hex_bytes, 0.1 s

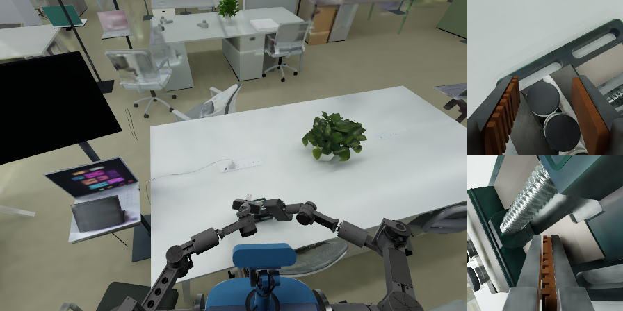R 161 1097 561, -64 71 30, 64 71 -30, 0. L 80 1063 593, 15 79 60, 97 -1 -24, 29. Camera 1137, 0 75 67, 100 0 0

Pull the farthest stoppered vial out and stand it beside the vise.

800800800800800800FFF7F67FD8118008008009A5
